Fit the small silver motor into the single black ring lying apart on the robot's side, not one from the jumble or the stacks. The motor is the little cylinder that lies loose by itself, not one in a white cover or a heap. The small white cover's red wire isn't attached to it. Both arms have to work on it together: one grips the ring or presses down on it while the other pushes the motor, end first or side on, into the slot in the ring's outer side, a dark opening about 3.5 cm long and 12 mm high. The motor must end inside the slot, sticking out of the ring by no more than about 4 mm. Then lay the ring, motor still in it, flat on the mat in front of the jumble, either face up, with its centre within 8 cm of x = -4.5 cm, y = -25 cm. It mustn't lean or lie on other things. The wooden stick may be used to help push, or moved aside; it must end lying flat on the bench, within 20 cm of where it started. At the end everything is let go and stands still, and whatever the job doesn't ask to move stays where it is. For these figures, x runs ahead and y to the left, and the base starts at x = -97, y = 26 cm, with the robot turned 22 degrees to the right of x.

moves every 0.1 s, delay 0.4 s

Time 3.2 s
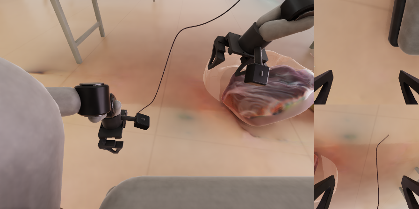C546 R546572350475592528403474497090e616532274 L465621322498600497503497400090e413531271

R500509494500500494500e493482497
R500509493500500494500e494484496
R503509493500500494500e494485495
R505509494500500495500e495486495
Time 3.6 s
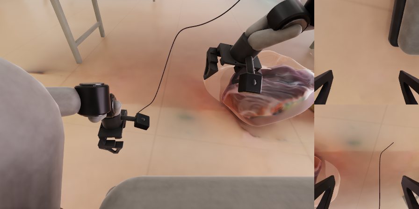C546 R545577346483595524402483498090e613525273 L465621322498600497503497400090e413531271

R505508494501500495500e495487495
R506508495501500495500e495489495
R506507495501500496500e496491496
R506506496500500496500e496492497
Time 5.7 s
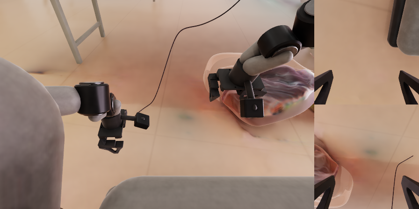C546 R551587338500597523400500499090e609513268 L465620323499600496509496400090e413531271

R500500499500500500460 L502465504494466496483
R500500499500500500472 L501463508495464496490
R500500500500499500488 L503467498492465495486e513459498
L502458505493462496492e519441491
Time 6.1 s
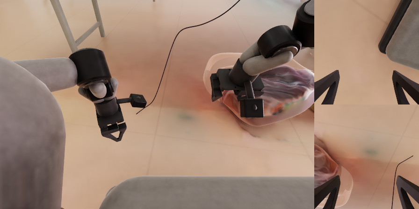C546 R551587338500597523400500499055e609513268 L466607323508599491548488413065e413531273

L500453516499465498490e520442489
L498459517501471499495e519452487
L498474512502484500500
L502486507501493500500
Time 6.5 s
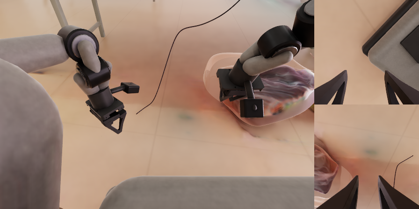C546 R551587338500597523400500499026e609513268 L467599322517597485575477438045e415525274

L502497501
L501499502
L501499502
hold
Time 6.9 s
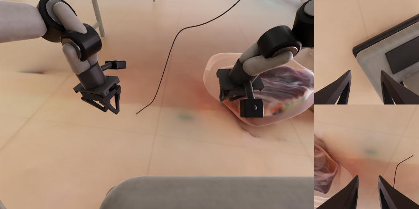C546 R551587338500597523400500499026e609513268 L467588326522597490589476461040e420512271

hold
R500493499e500493500 L501493501e500493500
R500486499e500486500 L501486501e500486500
R499480500e500481501 L501481501e499481501
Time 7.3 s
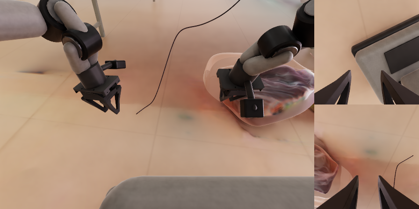C546 R551587338500597523400500499026e608512268 L467588326522597490589476462040e421510271

R498478499e501477502 L501479500e498478501
R499478500e502476503 L501478500e497477502
R499478499e502476503 L502478498e497475502
R499478499e502476503 L501477498e497475501
R499478500e502476503 L501477499e497475501
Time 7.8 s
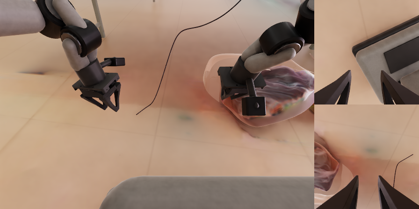C546 R551585339501597524400501499026e608511268 L466585327521597493590478462040e422509270

R499478499e503475504 L501478497e496475502
R498478498e503476503 L501476498e497475501
R498477500e503476503 L501477499e497475501
R499478499e503475504 L501478497e496475502
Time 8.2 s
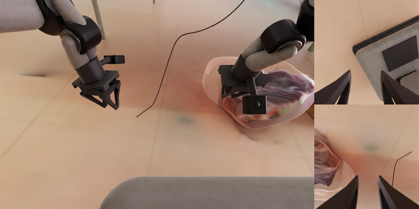C546 R551585338500597523400501499026e608511267 L466586327522597492590477463040e422509270

R499477499e503475503 L500477498e496475502
R498477500e503475503 L501478499e496475502
R498478498e503474504 L500479498e496474503
R499478498e503475503 L500477498e496474502
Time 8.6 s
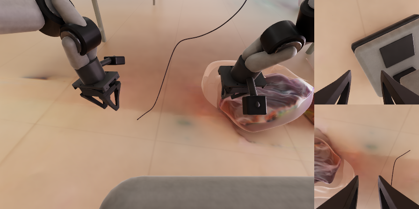C546 R551585338500597523400501499026e608511268 L466585327522597492590477463040e422509270

R498476499e502475502 L500476499e497474501
R499476500e503476502 L500477500e497475501
R499477500e503475503 L501477499e496475502
R500478499e503475503 L500478498e497475502
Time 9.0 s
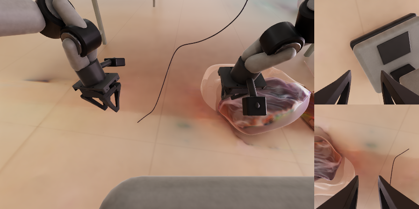C546 R551586338500597523400501498026e608511268 L467586326522597491590476463040e422509271

R499477500e503475503 L500478499e496475502
R499477499e503475503 L501478498e496474502
R499478498e503475503 L501478498e496475502
R499476499e502475502 L501476501e498475501
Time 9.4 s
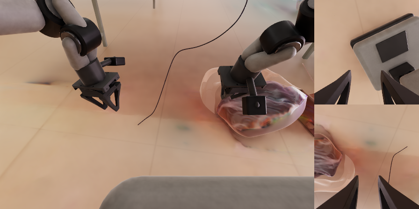C546 R551585339500597524400501498026e608511268 L467585327521597492590477462040e422509271

R499476500e502476502 L500477500e497476501
R500478499e503475503 L499477499e496475501
R500478499e502476502 L500477499e497475501
R500477500e503476502 L500477501e497475501
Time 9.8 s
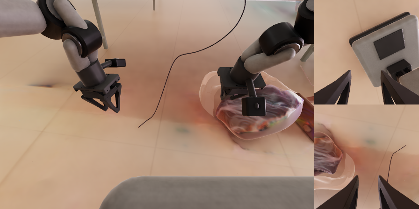C546 R551585339500597524400501498026e608511268 L467585327522597491590477462040e422509271

R500477500e503475503 L499479498e496475502
R500477499e503475502 L500478498e497475501
R500476501e503475502 L500477500e497475501
R499478499e503475503 L500478498e496475502
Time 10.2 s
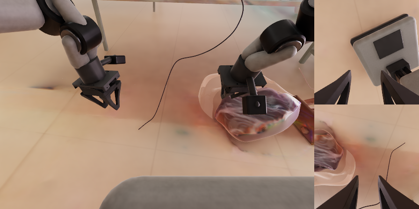C546 R551586338500597523400501498026e608511268 L467585327522597491590477462040e422509270

R500478498e503475503 L500478498e496475502
R499477500e503475503 L500478500e496475502
R499477499e504474504 L500479498e496474503
R499478498e503475503 L500477498e496474502
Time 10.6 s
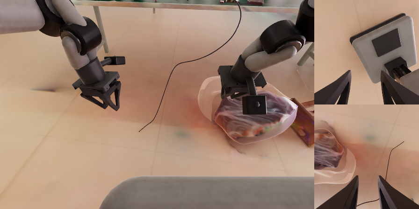C546 R551585338500597523400501498026e608511268 L467585327522597492590477462040e422509270

R499476499e502475502 L500476500e497474501
R500477500e503476502 L500477500e497475501
R500477500e503475503 L501478499e496475502
R500478498e503475503 L500478499e497475501
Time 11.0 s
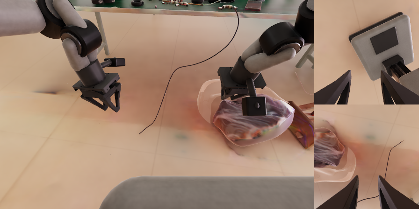C546 R551586338500597523400501498026e608512268 L467586326522597491590476463040e422509271

R500476501e503475502 L500478500e496475502
R500478499e503475503 L500478498e496475502
R499478498e503475503 L500478498e496475502
R499477500e503475503 L501477499e496475502
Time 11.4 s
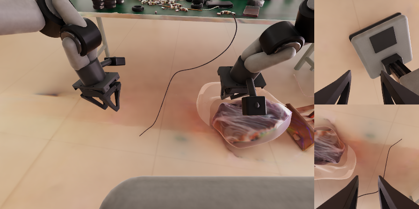C546 R551584339500597524400501498026e608511268 L467584327522597492590477462040e422509270

R499477499e504474504 L501478498e496474503
R500478498e503475503 L500477498e496474502
R499476499e502475502 L500475500e497474501
R499477500e503476502 L500477500e497475501
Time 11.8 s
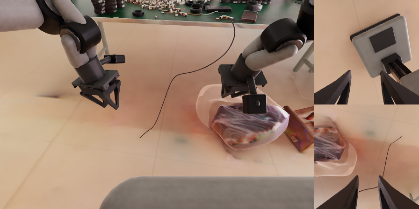C546 R551585339500597524400501498026e608511267 L467585327522597492590477462040e422509270

R500478499e503475503 L500478499e496475502
R500478498e503475502 L500478499e497475502
R499476500e503475502 L500478500e496475502
R500477500e503475503 L500478499e496475502
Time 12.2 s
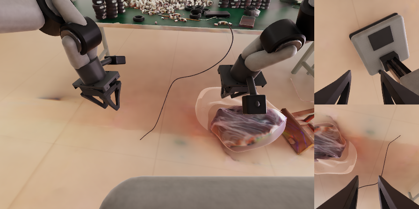C546 R551585338500597523400501498026e608511268 L467585326522597491590476462040e422509270

R500478499e503475503 L500478498e496475502
R499476500e502475502 L500476500e497475501
R499476500e502476502 L500477500e497475500
R499477499e503475502 L499478499e497475501
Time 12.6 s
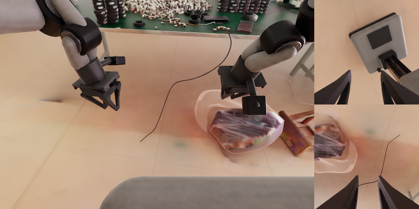C546 R551586338500597523400501498026e608511268 L467586326522597491590476463040e422509270

R500478498e502476502 L500477499e497475501
R500483500e503482502 L500484499e497482501
R500490500e503488503 L500492498e496488502
R499497499e503494503 L499497499e496493502
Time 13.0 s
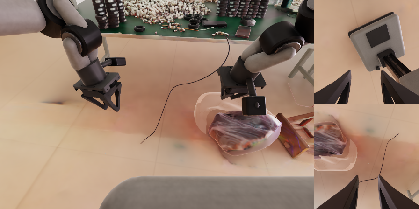C546 R551586338500597523400501498026e608512268 L467586327522597491590476462040e422510271

Re503496503 L500499499e496495502
Re503496503 L500499498e496496502
Re503496503 L500499498e496496502
Re503496503 Le496496502
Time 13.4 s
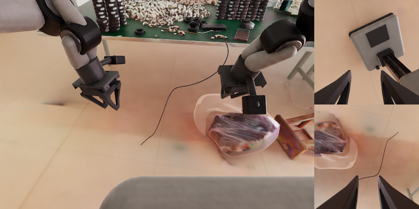C546 R551585338500597524400501498026e608511268 L467585327522597492590477462040e422509271

Re503496503 Le496496502
Re503496503 Le496496502
Re503496503 Le496496502
B505500500
B510500500
B515500500
B518501500
B519501500
B519501500
B520501500
B520502500
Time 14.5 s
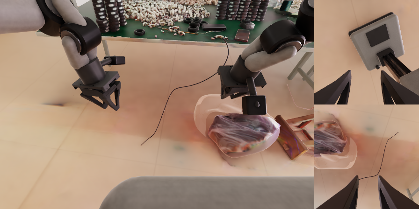C546 R551585338500597523400501498026e608511268 L467585327522597491590477462040e422509270

B520502500
B520502500
B519502500
B519502500
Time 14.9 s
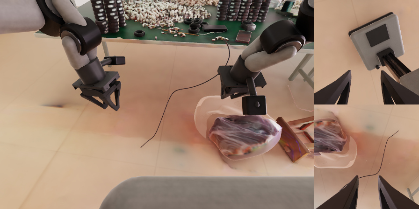C546 R551585338500597523400501498026e608511268 L467585327522597491590476462040e422509270

B519502500
B519502500
B520502500
B520502500
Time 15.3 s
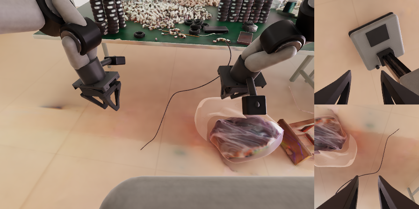C546 R551585338500597523400501498026e608511268 L467585327522597491590476462040e422509270

B520502500
B519502500
B519501500
B519501500
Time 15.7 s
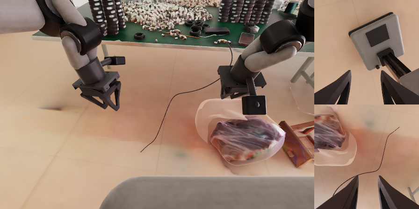C546 R551585338500597523400501498026e608511268 L467585327522597491590476462040e422509270

B519501500
B520502500
B520502500
B520502500
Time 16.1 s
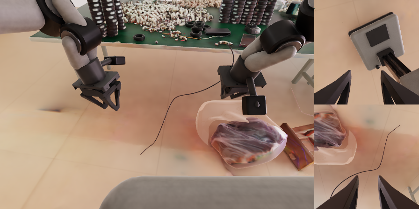C546 R551585338500597523400501498026e608511268 L467585327522597491590476462040e422509270

B520502500
B519502500
B519502500
B519502500
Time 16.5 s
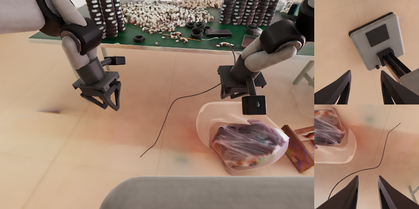C546 R551585338500597523400501498026e608511268 L467585327522597491590476462040e422509270

B519502500
B520502500
B520502500
B520502500
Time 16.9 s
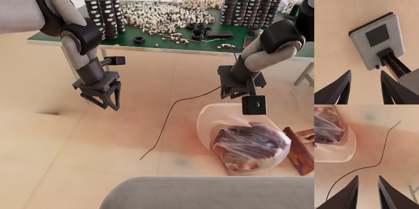C546 R551585338500597523400501498026e608511268 L467585327522597491590476462040e422509270

B520502500
B519502500
B519501500
B519501500
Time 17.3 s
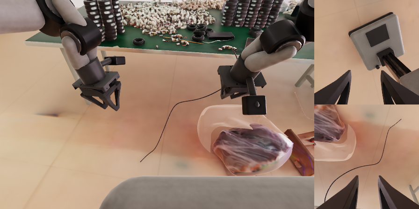C546 R551585338500597523400501498026e608511268 L467585327522597491590476462040e422509270

B519501500
B520502500
B520502500
B520502500
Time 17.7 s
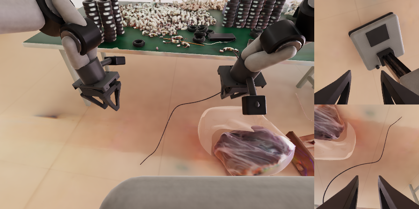C546 R551585338500597523400501498026e608511268 L467585327522597491590476462040e422509270

B520502500
B519502500
B519502500
B519502500
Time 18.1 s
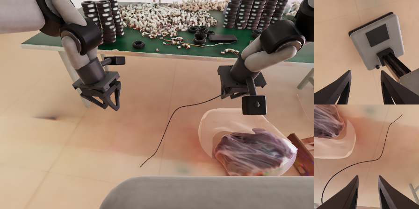C546 R551585338500597523400501498026e608511268 L467585327522597491590476462040e422509270

B519502500
B520502500
B520502500
B520502500
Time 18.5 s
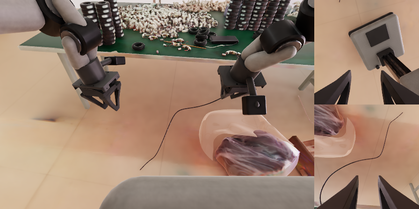C546 R551585338500597523400501498026e608511268 L467585327522597491590476462040e422509270

B520502500
B519502500
B519501500
B519501500
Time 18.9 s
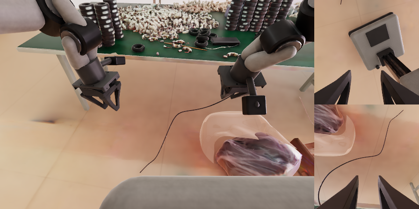C546 R551585338500597523400501498026e608511268 L467585327522597491590476462040e422509270

B519501500
B520502500
B520502500
B520502500
